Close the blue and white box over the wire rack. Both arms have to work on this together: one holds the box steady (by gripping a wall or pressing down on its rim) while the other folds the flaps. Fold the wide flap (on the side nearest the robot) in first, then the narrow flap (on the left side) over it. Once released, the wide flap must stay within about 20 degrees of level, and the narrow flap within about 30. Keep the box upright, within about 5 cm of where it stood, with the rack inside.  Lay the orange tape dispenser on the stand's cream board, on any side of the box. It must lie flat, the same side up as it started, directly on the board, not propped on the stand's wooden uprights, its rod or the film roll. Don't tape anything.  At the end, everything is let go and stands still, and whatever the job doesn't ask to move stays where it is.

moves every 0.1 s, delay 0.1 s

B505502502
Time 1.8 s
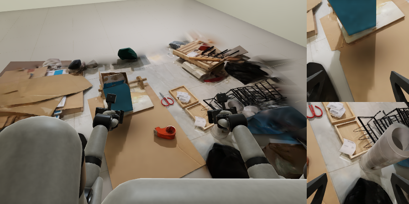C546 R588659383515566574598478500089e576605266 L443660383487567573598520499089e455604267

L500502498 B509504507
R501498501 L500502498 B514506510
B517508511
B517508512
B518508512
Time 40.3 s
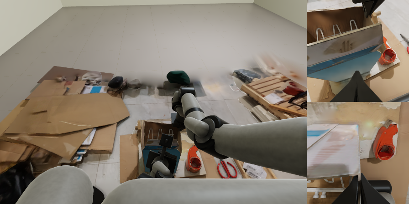C546 R534671363499600498600501497003e537581299 L513653324525564573594501467000e461607218

R501499498
hold
R501497501
R500498501
hold
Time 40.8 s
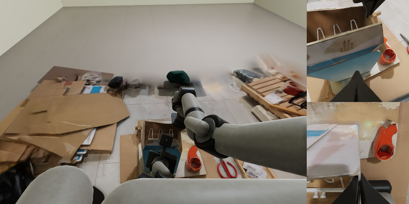C546 R535671363500600498600500497003e538580299 L513653324525564573594501467000e461607218

hold
hold
hold
L493497513500502500500
L487495526500503500500
L488493525
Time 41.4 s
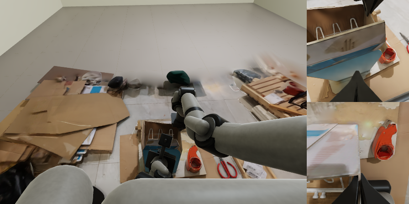C546 R535671363500600498600500497002e538580300 L512653326526565571594500465000e461607219

L496494526
L501500527500502499500e511506519
L501503534e515507524
L501505534
L503504521
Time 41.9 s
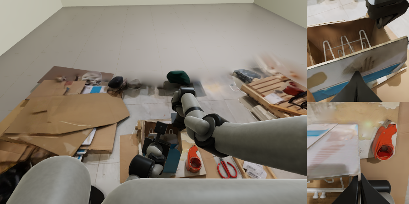C546 R535671363500600498600500497002e538580300 L510656340528565571593500464000e464610229

L502504516
L502506515
L502509514
L502504512
L502503509e508500504
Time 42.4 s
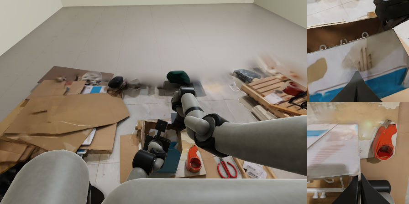C546 R535671363500600498600500497002e538580300 L510660345528565571593500464000e466611234

L501503508e508500502
L502503506
L503505503
L502504504
L501503505
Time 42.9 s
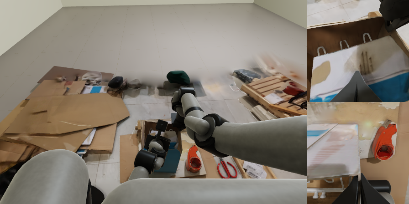C546 R535671363500600498600500497002e538580300 L511664347527565571593500464000e469612236

L501500504
L501497504
L501496504
L501496503
L501496503
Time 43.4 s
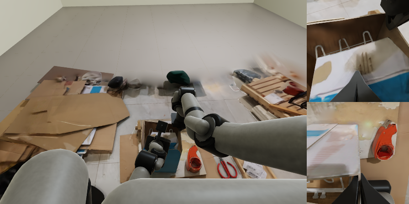C546 R535671363500600498600500497002e538580300 L511665347528565571593500464000e469612236

L501496503
L500497502
L500498501
hold
hold
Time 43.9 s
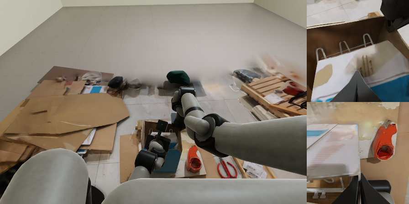C546 R535671363500600498600500497002e538580300 L511664348528564571593500463000e468612237

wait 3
L495476497499503500500
L490453494498506501500
L481443495498510501500
L475451493497513502500
L465472497497513503500
L465487501498514503500
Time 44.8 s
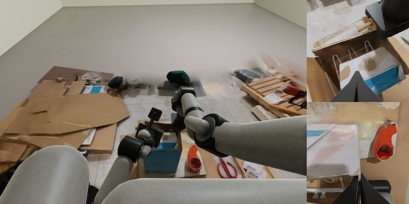C546 R535671363500600498600500497002e538580300 L503644347537566565587500450000e456609237

L466500500497513502500
L468499500498514502500e457477508
L467498502499514502500e457474509
L465501502498513503500
L473515504498510502500
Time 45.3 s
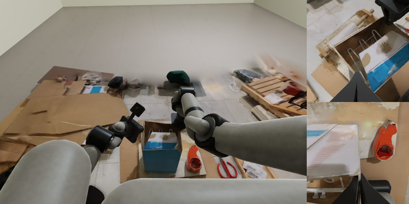C546 R535671363500600498600500497002e538580300 L486642349549569553573501432000e437600241

L484527506499508501500
L489527503498505500500
L509522502499503500500
L524519505
L523512503
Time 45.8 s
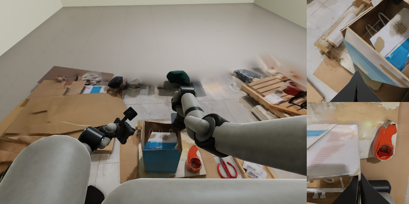C546 R535671363500600498600500497002e538580300 L482655351553571546565500424000e433598246

L523504503
L526500504
L526500500
L518506499
L514509502
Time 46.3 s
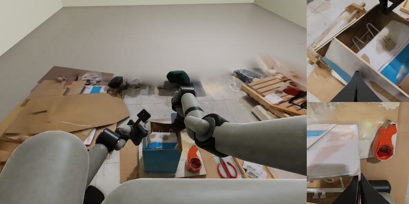C546 R535671363500600498600500497002e538580300 L492657352553570547565501424000e439601249

L519510500
L516506500
L509506502
L507506501
L508505500
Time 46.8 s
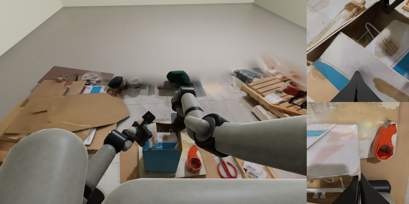C546 R535671363500600498600500497002e538580300 L498662353553571547566500425000e443603251

L507505500
L508504501
L507504501
L507503501
L505501500
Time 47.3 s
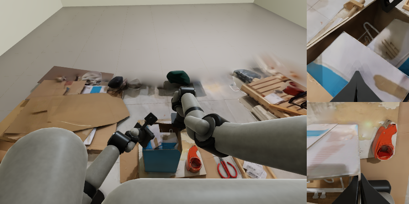C546 R535671363500600498600500497002e538580300 L500664353553571546566500425000e444604252

L504499500
L503498499
L502498499
L503499499
L502499499
L502498499
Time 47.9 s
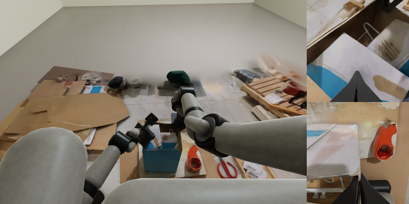C546 R535671363500600498600500497002e538580300 L500665353553571547566500425000e444604252

hold
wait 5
L494486498
L488472496
L483466495
L484482494
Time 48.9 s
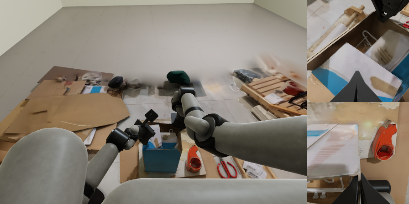C546 R535671363500600498600500497002e538580300 L499656353554569548566502424000e442602251

R500499500500500500530 L483485492
R500499500500500500530 L476482491
R500499499500500500523 L469476494
R500499499500500500505 L479485495
R501498501 L492498494
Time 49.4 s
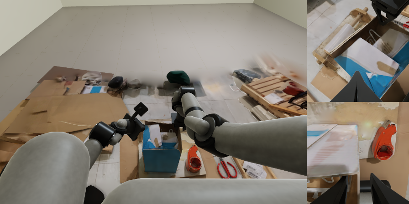C546 R535670364501600499600499497031e537582298 L488644352553569549566503425000e435599247

R499499498 L499503495
R499484497507500500500 L499502497
R500469496514500500500 L499501497
R496476490511500502500e492544453 L499501497e495494502
R503482479511501502500e502539452 L499500498e494494502
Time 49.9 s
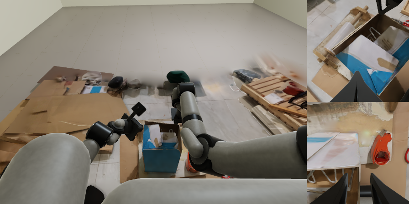C546 R533661366500599511600500499031e535590290 L488645351553570548566501425000e434598246

R515486477511501500500
R515486480510501499500 L499498503
R512488483508500499500 L500496502
R509488488508500500500 L501494503
R506494492504500500500 L501498501
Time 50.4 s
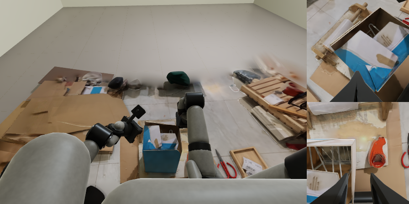C546 R539655359501595530600500497031e537604271 L487647350553571547566501425000e433597247

R502500494
R498499499
R498498500
R498498500
R498498500
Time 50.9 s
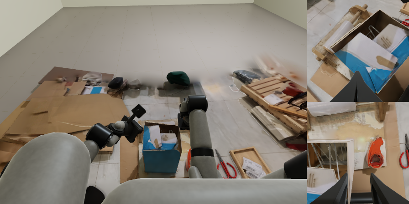C546 R540655357501595530600500497031e538606268 L488647350553571547566501425000e433597247

R498498500
hold
hold
hold
hold
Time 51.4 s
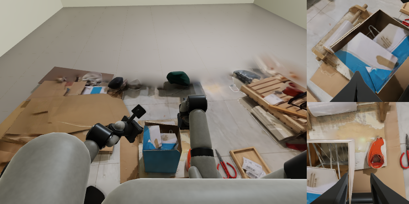C546 R539655357501595530600500497031e538606268 L488648350553571547566501425000e433597247

hold
hold
hold
hold
hold
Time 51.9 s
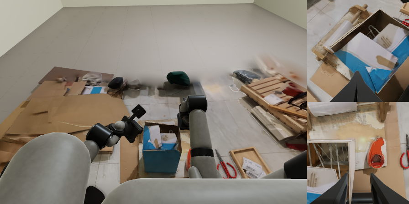C546 R539655357501595530600500497031e538606268 L488648350553571547566501425000e433597247

hold
hold
hold
hold
hold
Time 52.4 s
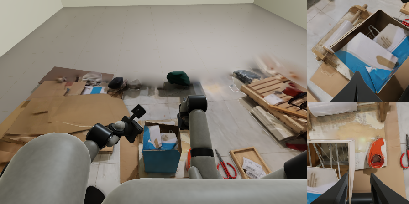C546 R539655357501595530600500497031e538606268 L488648350553571547566501425000e433597247

done
